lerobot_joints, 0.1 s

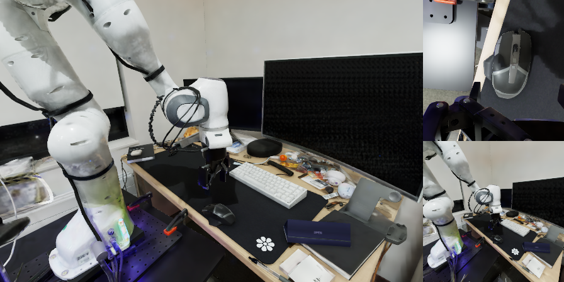R joints -34 -18 -8 -166 -6 149 50, 223 256 119, 0 -1 -100, -5 100 -1, 89. Camera 565 -211 502, -56 75 -35, 81 59 -5
{"j1.pos": -33.9, "j2.pos": -17.5, "j3.pos": -7.8, "j4.pos": -166.1, "j5.pos": -6.2, "j6.pos": 148.9, "j7.pos": 49.6, "grip.pos": 100}

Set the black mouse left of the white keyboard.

{"j1.pos": -34.0, "j2.pos": -16.1, "j3.pos": -8.5, "j4.pos": -166.1, "j5.pos": -5.5, "j6.pos": 150.6, "j7.pos": 49.7, "grip.pos": 100}
